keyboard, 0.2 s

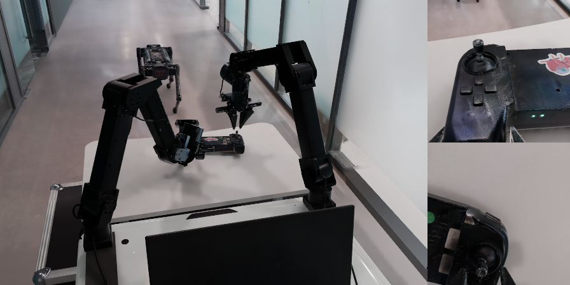R 86 646 1260, -4 100 8, 92 1 38, 22. L -84 689 1177, -2 42 91, 100 1 2, 40. Camera 722, 0 49 87, 100 0 0

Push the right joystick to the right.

L> x12
